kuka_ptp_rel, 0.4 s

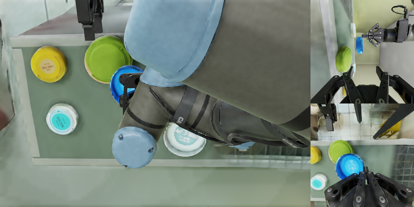R joints -251 -114 -125 -29 90 154, -501 -336 -28, -1 0 -100, 71 -71 0, 3. L joints 151 -169 -107 95 73 -90, -492 -149 -29, -71 -71 0, 0 0 100, 75. Camera -188 -180 852, -34 -20 -92, 67 -74 -9

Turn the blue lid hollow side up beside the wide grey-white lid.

R: PTP_REL {A1 5.21, A2 -1.05, A3 -2.02, A4 3.04, A5 -0.17, A6 5.21}
R: GRIP(0.0)
L: GRIP(74.1)
